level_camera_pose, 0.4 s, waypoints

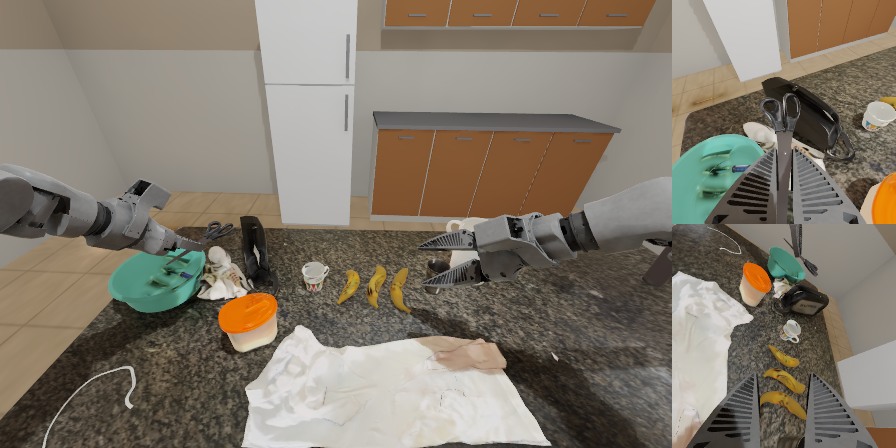R 193 380 432, -61 65 45, 3 -56 83, 67. L -351 414 541, 19 73 66, 92 10 -37, 18. Base. Camera 612, 0 54 84, 100 0 0
R548595358439565545503444583067 L412603385519573566592510463018 B500500500

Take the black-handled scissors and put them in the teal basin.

R549595358439565545502444583069 L386616386502583555600499498000
